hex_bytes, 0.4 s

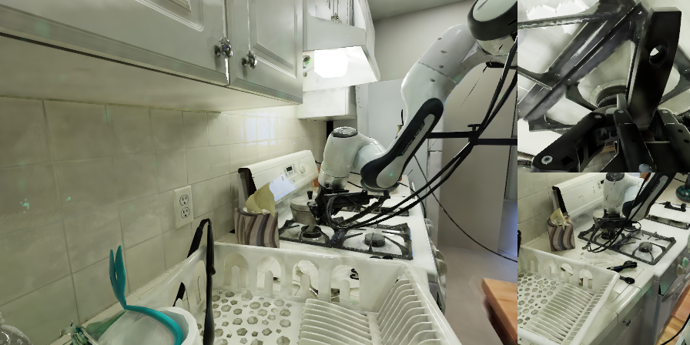R 211 316 851, -9 91 41, -97 1 -23, 21. Camera 373, -1 16 99, 100 4 0

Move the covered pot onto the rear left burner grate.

7FF8067EE800800800FFF
